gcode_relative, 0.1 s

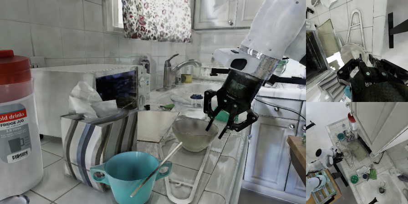R 399 82 61, 35 -13 -93, -90 23 -37, 29. Camera 405 610 257, 29 -93 -24, -95 -31 2

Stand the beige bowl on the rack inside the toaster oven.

G91 G1 X0.3 Y0.3 Z0.3 A0.0 B0.1 C-0.1 S29.8
